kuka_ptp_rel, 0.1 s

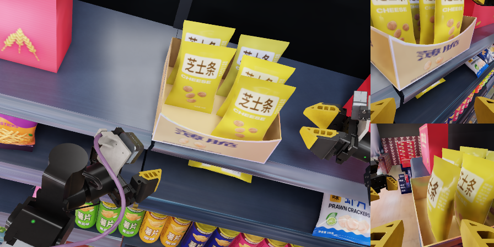R joints -6 90 86 2 -84 0, 377 -156 426, 22 98 -1, 97 -22 -4, 48. L joints -12 44 41 -3 32 0, 269 133 328, 71 -70 -10, -69 -72 5, 68. Camera -174 155 984, 64 -10 -76, 13 -96 24

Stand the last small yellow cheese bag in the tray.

R: PTP_REL {A1 -1.03, A2 -4.01, A3 -4.21, A4 0.17, A5 1.79, A6 0.40}
R: GRIP(57.5)
L: PTP_REL {A1 -4.70, A2 0.25, A3 -2.45, A4 2.54, A5 -5.70, A6 -0.35}
L: GRIP(69.0)
